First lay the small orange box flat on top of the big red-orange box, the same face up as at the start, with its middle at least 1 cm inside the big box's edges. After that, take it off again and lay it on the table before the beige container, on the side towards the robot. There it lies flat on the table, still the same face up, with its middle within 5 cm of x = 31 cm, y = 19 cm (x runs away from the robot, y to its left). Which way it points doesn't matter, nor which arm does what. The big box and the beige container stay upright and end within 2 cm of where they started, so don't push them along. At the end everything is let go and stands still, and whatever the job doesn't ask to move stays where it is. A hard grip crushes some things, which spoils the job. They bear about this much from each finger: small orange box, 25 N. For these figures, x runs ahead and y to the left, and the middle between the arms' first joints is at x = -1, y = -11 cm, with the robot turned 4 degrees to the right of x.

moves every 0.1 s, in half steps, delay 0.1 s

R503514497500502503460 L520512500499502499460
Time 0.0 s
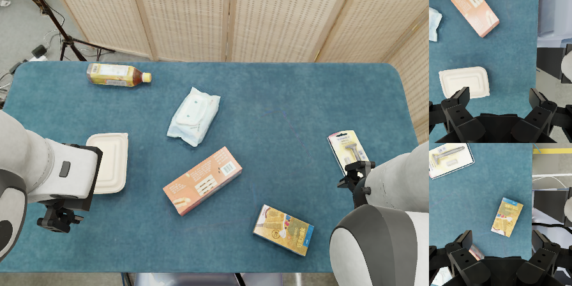C568 R568635271500600501495501400085e560553151 L443635276500600500493500400085e435553158

R506526492501504504460 L541524502500504497460
R510538490501506504460 L559536503500506497460
R509540489503506506468 L559538503500506497467
R507538490501506507478 L559536503499506496476
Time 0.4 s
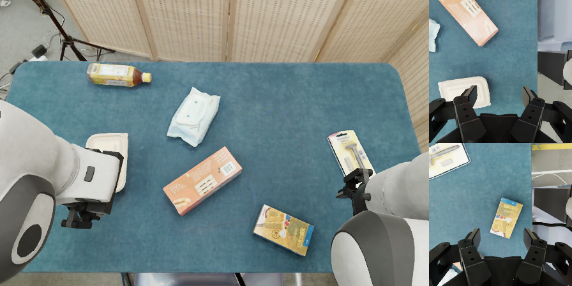C568 R570642269497600502491502400053e561553151 L453641276502600499489500401056e434551161

R509540492501506507487 L559536503499504496484
R509538492503506506500 L559538503499504496493
R509540492503506506500 L559538503500506497500
R507540490501506507500 L559538503500506497500
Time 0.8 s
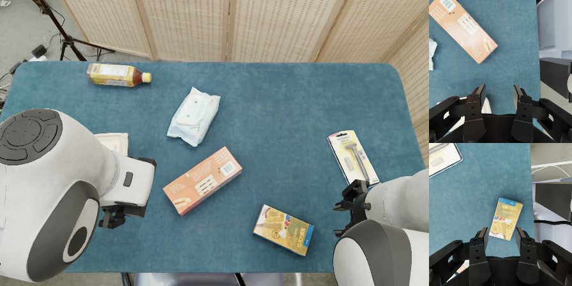C568 R572650267493600503486502401040e561553151 L465649276504600498484499401040e435549167

R509538492501506507500 L561536505500506497500
R510538493500506506500 L561538505499506496500
R509540492501506504500 L559538503499506496500
R509542492503506506500 L559538503499504496500
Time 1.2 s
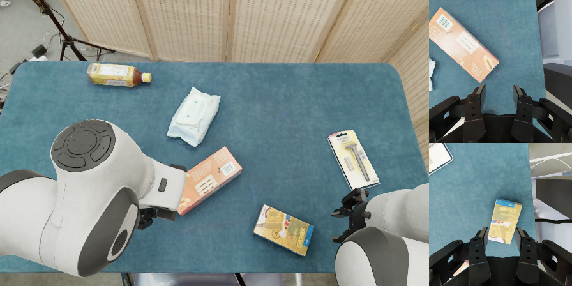C568 R573658265489599504482502402040e561552152 L478657276507600497479499402040e436547175

R509540492501506507500 L561536505499504496500
R510540490501506507500 L561536505499506496500
R509538494501506507500 L559538506500506497500
R509542492503508506500 L559538503500506497500
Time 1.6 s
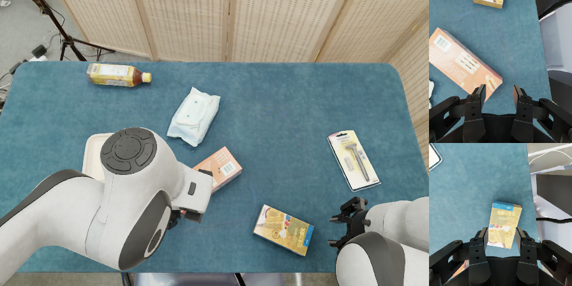C568 R575666263484599506477502403040e562551155 L490665277509600496475499403040e439545185

R509542492500506506500 L559538503499506496500
R509540492501506504500 L559538503499506496500
R507538493501506507500 L558540505499506496500
R507540493503506506500 L559540503499504496500
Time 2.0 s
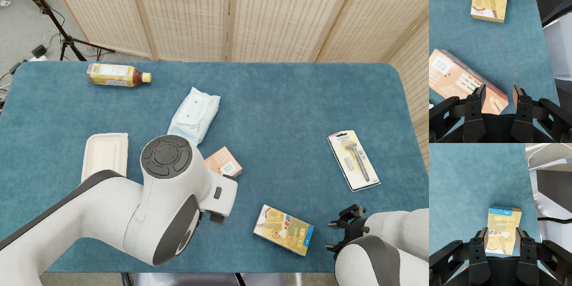C568 R577674261481598507472501404040e564549160 L502673277511599495470499405040e444545197

R507542493501506507500 L559540506499504496500
R506540494503506506500 L558540505500506497500
R506540494501506507500 L559540503499506496500
R507540493503506506500 L557542503499506496500
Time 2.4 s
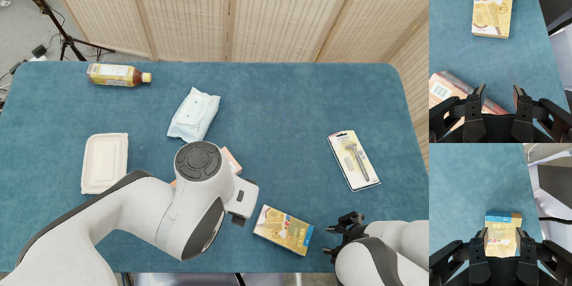C568 R578682259477597509467501405040e566547167 L512680277513599494467499406040e449546207

R506540494501506507500 L555540505499504496500
R506524497 L534526503
R503520497501502501500 L528520503501502499500
R504518499501504501500e494496531 L525520503501504499500
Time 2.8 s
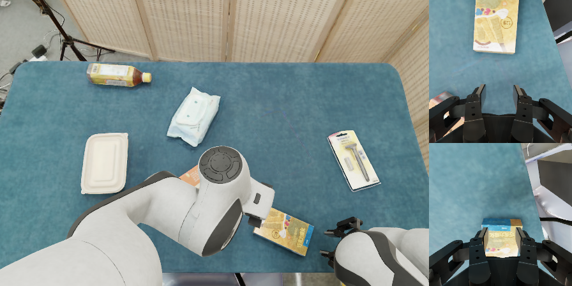C568 R579688258474596510464500407040e568545176 L522687277515599493464499407040e455550216

R504524496 L533526502
R503518497501502501500 L525522503499502499500
R500512500 L517514506
R503512500500502503500 L514512503500502497500
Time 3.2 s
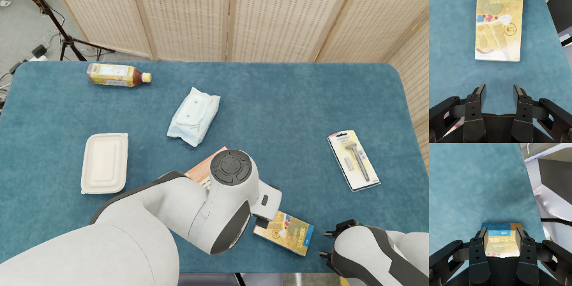C568 R579692257472595512462501408040e568545181 L527691278516598493462499408040e458552221

R504512499 L514514500
R501508501 L511512500
R500508500501502501500 L513510501500502500500
R501510499 L514510503
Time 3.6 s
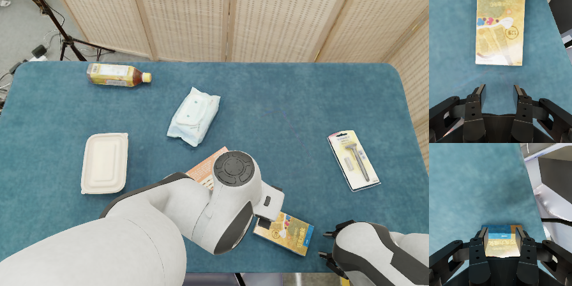C568 R580694257472595512461500408040e569545184 L529694278517598492461500408040e459553223

R503510500 L511510503
R501504501 L504506501
hold
hold
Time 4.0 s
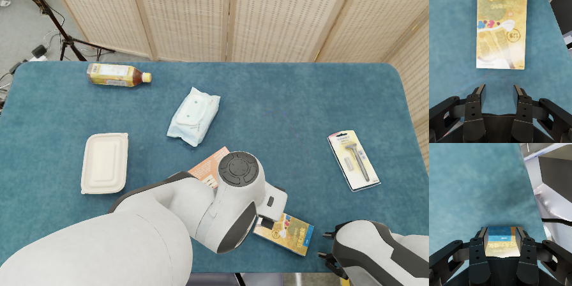C568 R580695257472595512461500408040e569545187 L531695278517598492460500408040e460554225

hold
R499524499 L500524500
R496546499 L503546497
R494554503 L507554496
R491540511 L513540499
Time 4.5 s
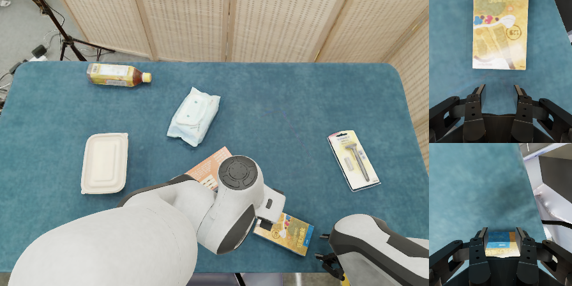C568 R579702256472595511461499408040e569545196 L531702277517598492460500408040e462557228

R486520514 L518518499
R482514507 L521512493
R480504508 L520506492
R482502510 L517502494
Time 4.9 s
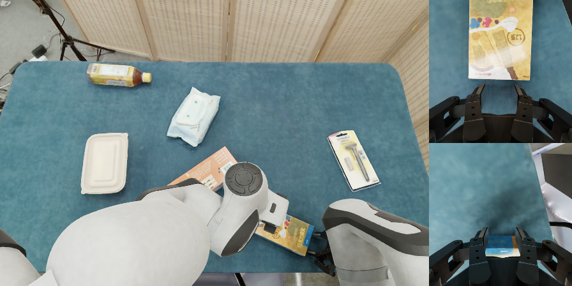C568 R576705258471595512461500408040e567547206 L534705276517598492460500408040e465559231

R487500507 L513500499
R483500506 L516500496
R484492504 L514492494
R484486504 L514486494
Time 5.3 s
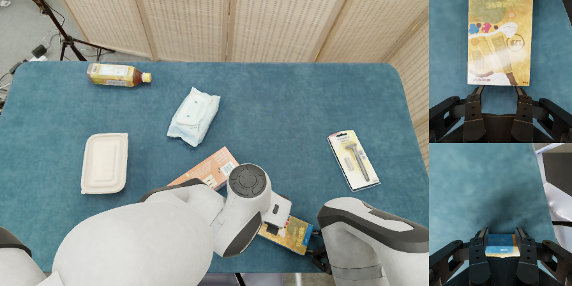C568 R575705259473596512460500408040e567546204 L535705276516598493460500408040e466559230

R482466507 L511466497
R480452506 L510452496
R469442511 L497442500
R458444514 L487444504
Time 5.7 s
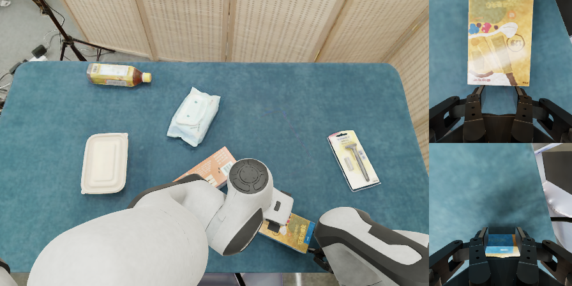C568 R574698260473595513460501408040e569545195 L534698277516598493460500408040e463556227

R465468513 L494466503
R480490506 L510488493
R492504497 L521502487
R489498503 L520500492
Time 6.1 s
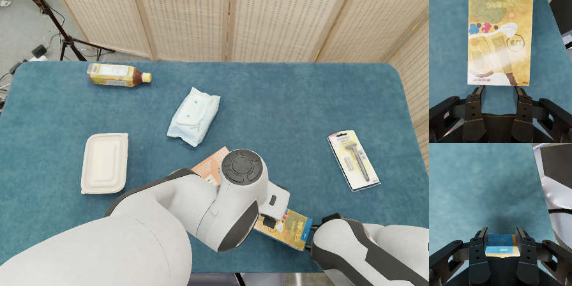C568 R571693261473595512460500408040e569545185 L531693278516598493460500408040e460553223

R487496504 L517498494
R487496504 L516498493
R487496504 L516498493
R487496504 L516498493
R476484513500496503500 L504486499
R465474521500494503500 L490474504499496496500
R448466532500490503500 L473466510497492497500
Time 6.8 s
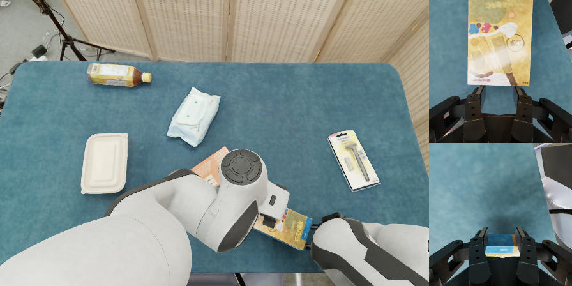C568 R570692262473595512461501408040e568545185 L530692279516598493461500408040e459553223

R443468534497488503500 L466466508499490499500
R440474539497488503500 L465474510499488499500
R439478541499486501500 L463478511500486497500
R438488542499484501500 L462486513500486497500
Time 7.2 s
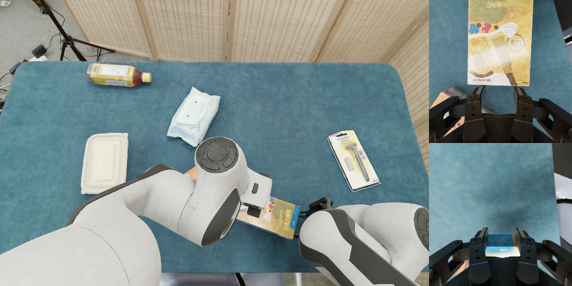C568 R560686271471595510470501404040e567545185 L518686283517598494471500404040e454549217

R436492541499484501500 L460488511500484497500
R436494544497484503500 L462492513500484497500
R436496544497482503500 L463494514500484497500
R436498544499482501500 L463496514500484497500
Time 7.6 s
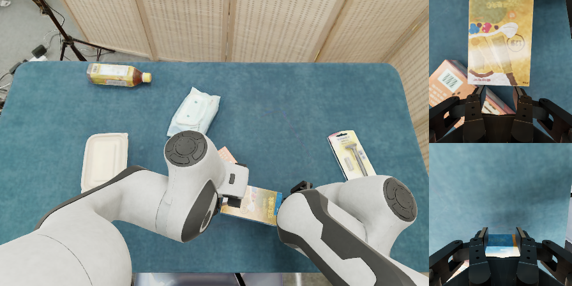C568 R550685279470595506482500402040e564545193 L507685287518598496483499401040e450548214

R436498544499482501500 L465496515501484499500
R435498539499484501500 L463496514501484499500
R435498539497484503500 L466496514500484497500
R435500539497484503500 L466496517500486497500
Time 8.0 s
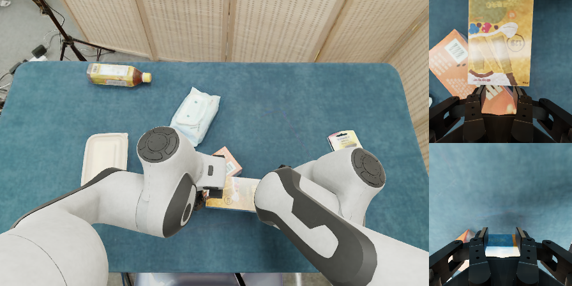C568 R541685287470595503493501400040e561546201 L497685290518598499494500400040e448547212

R435500539497484503500 L465496518500486497500
R433500538499486501500 L466494520501486499500
R438498534499486501500 L469496517501488499500
R455498520499492501500 L486496511501494499500
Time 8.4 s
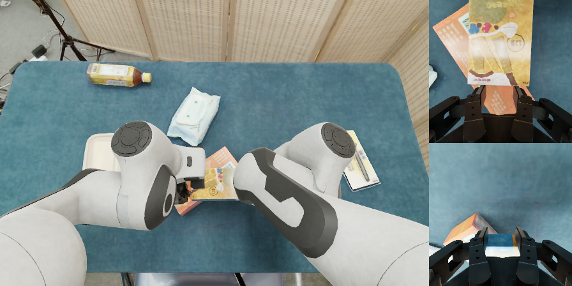C568 R530685296470595499504501400040e557547210 L487685294518598501505500400040e446547212

R460500514497494503500 L493496510500496497500
R462500513 L494496511500496497500
R456500515499494501500 L489496511499496499500
R462500510 L494496508500498500500
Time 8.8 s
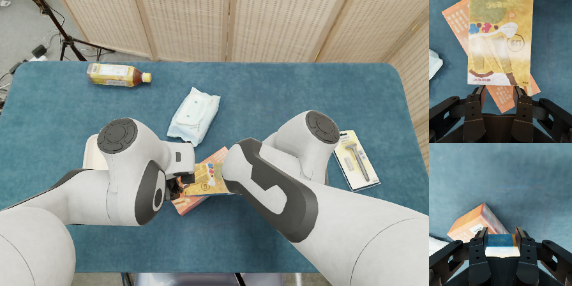C568 R525685300470595498508500400040e555549213 L481685296518598501509500400040e445547212

R475498503 L506498506
R475500503497498503500 L508498506
R473502504 L504500507500498497500
R469502506 L503502508
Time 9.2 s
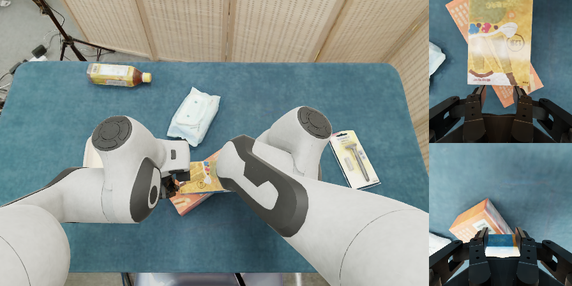C568 R522685302470595497510500400040e554550215 L479685297518598502510500400040e444547212

R470502504499498501500 L503502508
R470500504 L503500508
R473500504 L507500507
R479500501 L510498504
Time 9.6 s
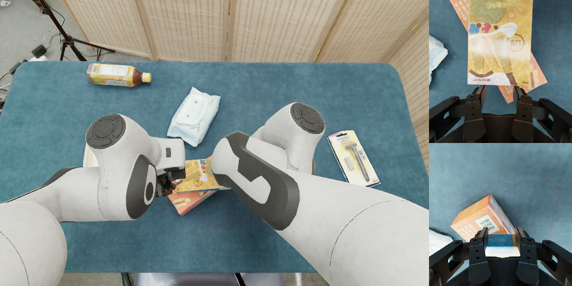C568 R520686303470595497511500401040e553550217 L476685298518598502511500401040e444547213

R483500497 L516498501
R483498497 L516498501
R483498497 L516498501
R484498496 L516498501
R483498497 L516498501
R483498497 L516498501
R483498497 L516498501
R484510496 L516510501
R483522497 L516522501
R483530497 L516528501
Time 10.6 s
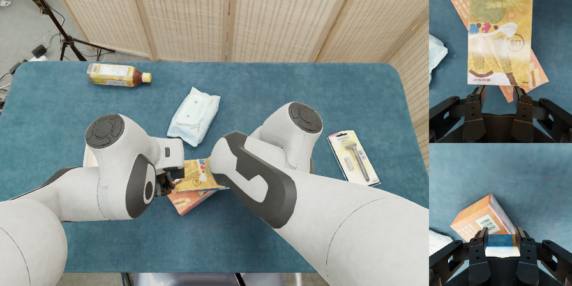C568 R520687303470595496511500401040e553551218 L476687298518598502511500401040e444547215

R484526499 L517524503
R484516499 L517514503
R484512499 L517512503
R486506500 L510506501
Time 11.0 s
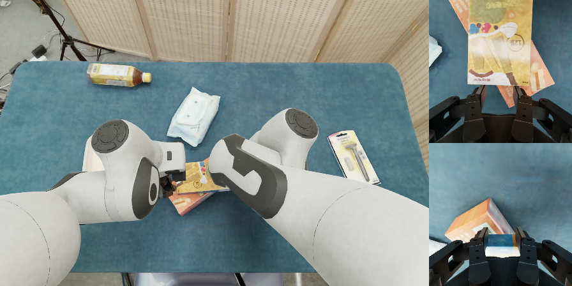C568 R520692303470595496511500401040e552553222 L476692298518598502511500401040e445549219

R490506499 L507504501
R500504500 L497504500
R510504501 L487504499
R518500502 L477498497
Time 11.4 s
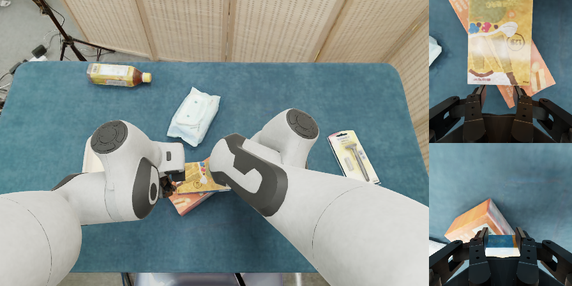C568 R520692303470595496511500401040e552553222 L476692298519598502510500401040e445549219

R523496503 L475494497
R518494502 L480490497
R508494500 L492496497
R513490499 L486492497
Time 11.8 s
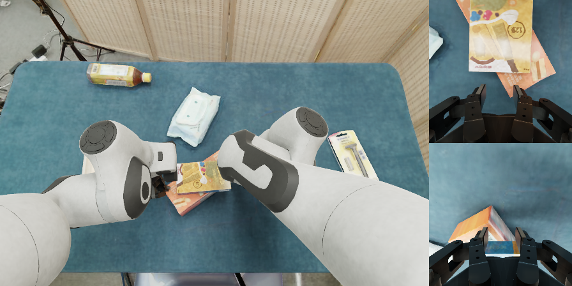C568 R524692304469595496511500401040e553552222 L472691298519598502511500401040e444548217

R521484499 L479484496
R518486499 L480486497
R507496499 L493494496
R496504499 L503502497
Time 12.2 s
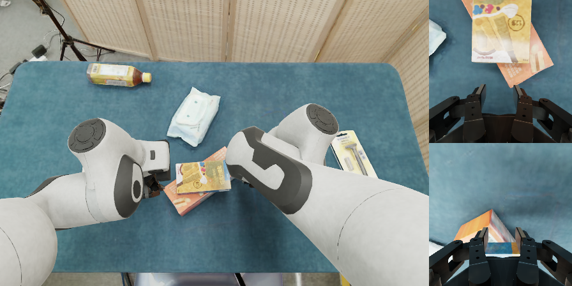C568 R527689304469595496511500401040e554552220 L468689298519598502511500401040e443547215

R497504500
hold
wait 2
R489506497 L506506503
R479510496 L510510504
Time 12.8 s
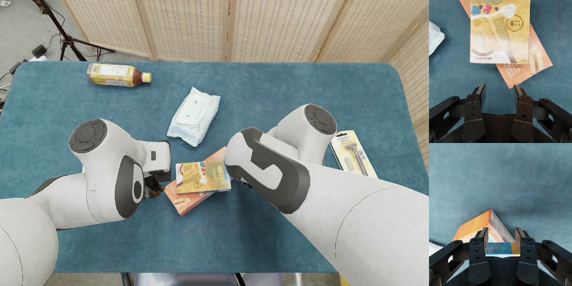C568 R527690304469595496511499401040e554552221 L469689298519598502510500401040e443548215

R473512496 L518514504
R475510497 L524512504
R477506497 L525506503
R477504500 L524504504
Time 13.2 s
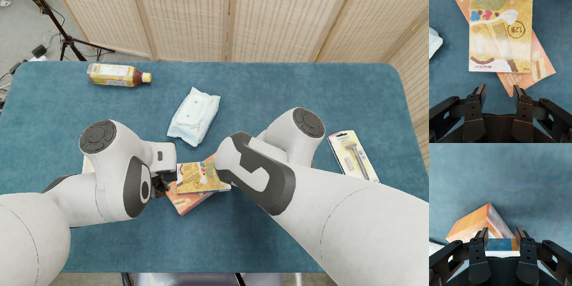C568 R522692303469595496511499401040e552553222 L472691298519598502510500401040e444548218

R480502500 L520502503
R482500498 L518502502
R486500497 L513500501
R483500497 L516500501
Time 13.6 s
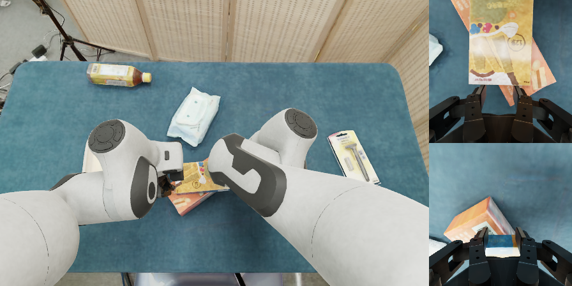C568 R519692303470595496511499401040e551553222 L475692299519598502510500401040e445549219

R483496497 L516496501
R483490497 L516492501
R482480496 L514480500
R480470494 L513470499
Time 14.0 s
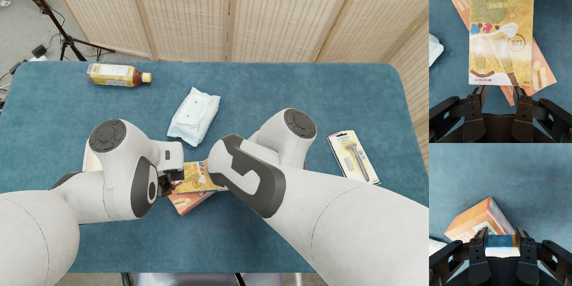C568 R519691304470595497510500401040e552552221 L475691299519598502511500401040e445548218

R473464490 L506464492
R468466487 L500466489
R472480489 L503480492
R480492491 L513492496
